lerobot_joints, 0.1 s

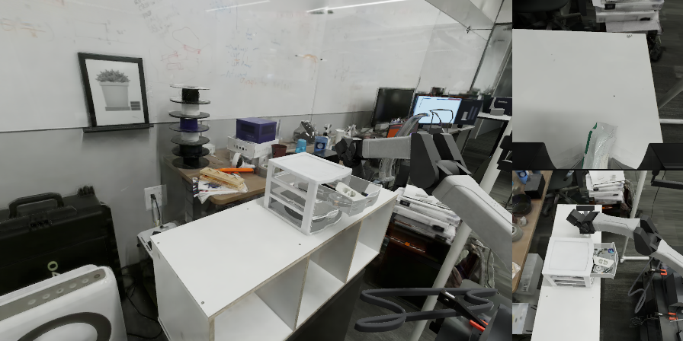R joints -25 161 143 -45 38 51, 512 -321 13, 6 -71 -70, -100 -9 0, 30. Camera 110 530 430, 71 -60 -37, -62 -78 8
{"j1.pos": -24.6, "j2.pos": 161.1, "j3.pos": 142.7, "j4.pos": -44.7, "j5.pos": 38.4, "j6.pos": 50.8, "grip.pos": 40}

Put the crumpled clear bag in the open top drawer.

{"j1.pos": -24.6, "j2.pos": 160.9, "j3.pos": 142.9, "j4.pos": -45.7, "j5.pos": 38.6, "j6.pos": 50.7, "grip.pos": 11}
